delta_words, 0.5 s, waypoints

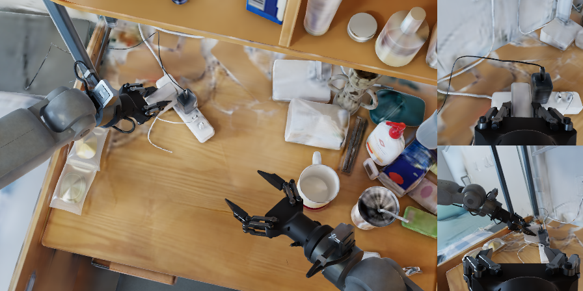R 48 1098 237, -70 35 62, 71 24 66, 89. L -124 1263 481, 57 71 42, 60 0 -80, 32. Camera 1332, 0 96 28, 100 0 0

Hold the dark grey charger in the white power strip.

R left 16 up 4 away 4 tipnear 1 cw 1 tipleft 4 L right 0 close 32
